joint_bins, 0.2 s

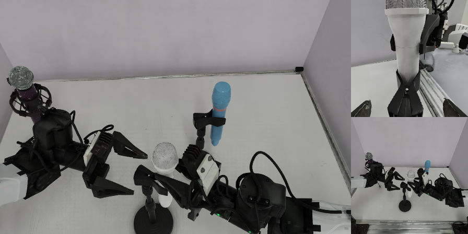R joints 74 76 49 26 18 0, 172 5 332, 56 83 -1, -83 56 0, 35. L joints -35 82 51 18 72 15, 197 72 285, -31 -95 -8, -95 31 -2, 83. Camera -125 -1 861, 63 -2 -78, -5 -100 0

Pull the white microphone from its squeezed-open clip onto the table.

128 128 127 129 127 128 0 126 130 129 129 128 128 115
